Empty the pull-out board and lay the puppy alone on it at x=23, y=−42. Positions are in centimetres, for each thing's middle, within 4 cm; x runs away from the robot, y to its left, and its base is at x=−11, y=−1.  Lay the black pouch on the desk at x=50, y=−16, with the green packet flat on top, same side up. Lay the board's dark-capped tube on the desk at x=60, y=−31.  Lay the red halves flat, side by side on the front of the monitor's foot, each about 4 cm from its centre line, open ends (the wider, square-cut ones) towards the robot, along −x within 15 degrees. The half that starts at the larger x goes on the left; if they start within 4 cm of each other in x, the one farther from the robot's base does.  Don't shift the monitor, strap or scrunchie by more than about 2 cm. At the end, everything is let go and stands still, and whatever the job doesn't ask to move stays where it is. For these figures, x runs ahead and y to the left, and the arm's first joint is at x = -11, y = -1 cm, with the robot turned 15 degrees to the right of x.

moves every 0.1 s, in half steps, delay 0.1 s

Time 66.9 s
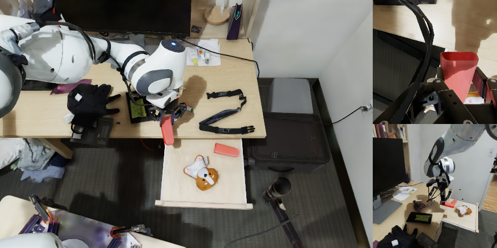C563 R480708358489597481595516526041e412576306

R478478560521444508490
R480482561521444508490
R483486564521444506490
R483488564521444506490
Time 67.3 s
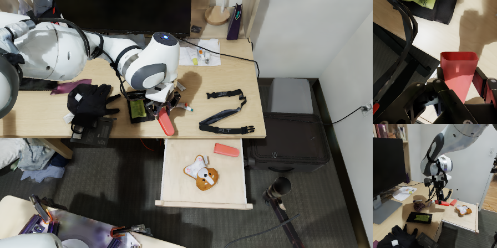C563 R476706366490599486584516552041e412574305

R483490564520444503490
R483490564520444503490
R483490564518444503490
R483490564518444503490
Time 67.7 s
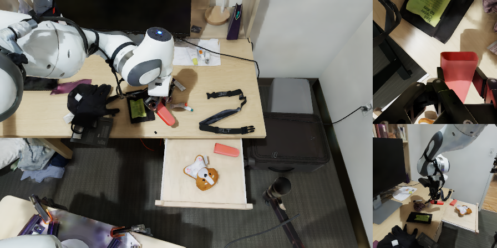C563 R472705374491599492566512574041e413574305

R485490565519444501490
R485492565520444499490
R485494565518444498490
R485494565518444498490
